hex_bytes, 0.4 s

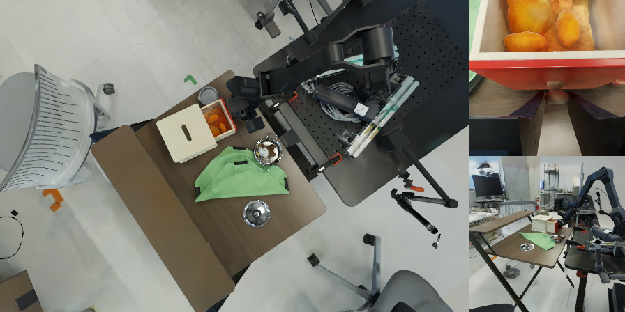R 0 932 186, -52 82 -25, -42 2 91, 20. Camera 985, 0 100 4, 100 0 0

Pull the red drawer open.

78A80578A7F87F680D770
